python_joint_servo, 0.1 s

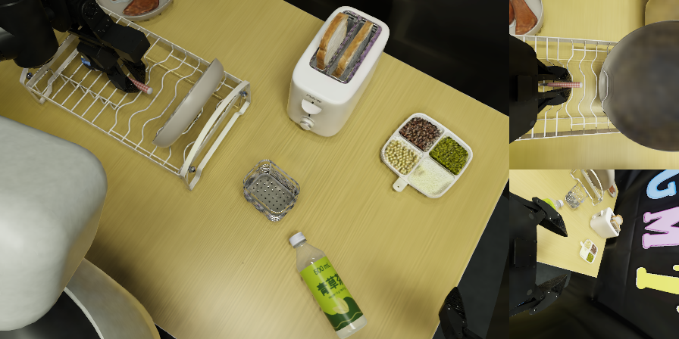R joints 4 -8 -48 -130 32 47 93, 371 -456 247, 76 28 -59, 36 -93 3, 92. L joints -26 57 -40 -105 -14 33 -71, 426 287 76, 6 -24 -97, -100 -2 -6, 14. Camera 140 -194 945, 28 18 -94, 54 -84 0
right.servo_j([0.067, -0.143, -0.836, -2.272, 0.561, 0.828, 1.627])
right.gripper.move(0.092)
left.servo_j([-0.452, 1.002, -0.702, -1.829, -0.246, 0.582, -1.243])
left.gripper.move(0.014)

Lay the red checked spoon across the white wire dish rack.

left.servo_j([-0.451, 0.999, -0.705, -1.821, -0.246, 0.579, -1.243])
left.gripper.move(0.000)
